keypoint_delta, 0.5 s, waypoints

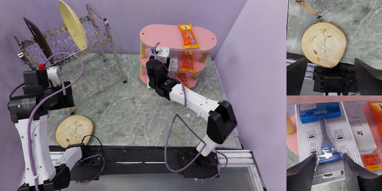R 101 663 597, 20 19 96, 98 -3 -20, 45. L -329 625 342, -12 78 62, 98 0 18, 77. Camera 941, 2 85 52, 100 -2 0

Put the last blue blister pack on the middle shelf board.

R478528549534494497497495499 L500500500505500501496501499
